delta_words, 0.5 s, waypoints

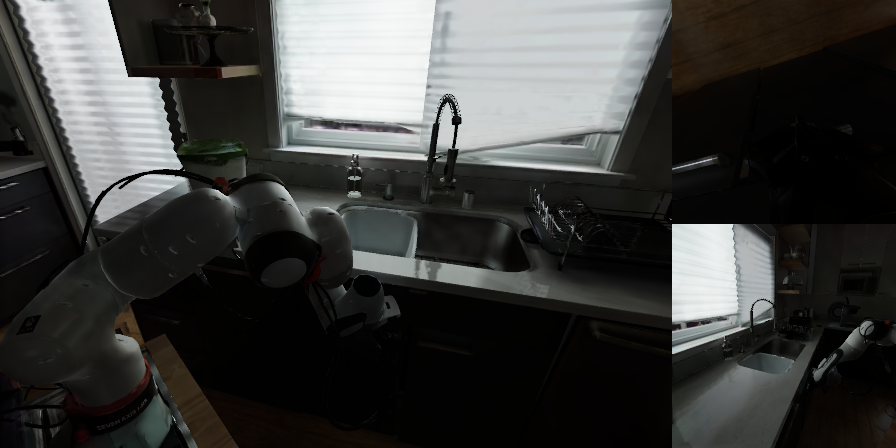R 107 826 781, 9 93 36, -86 -11 50, 0. Camera 568, 0 46 89, 100 0 0

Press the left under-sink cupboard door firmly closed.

R left 18 up 69 near 71 tipaway 0 open 63
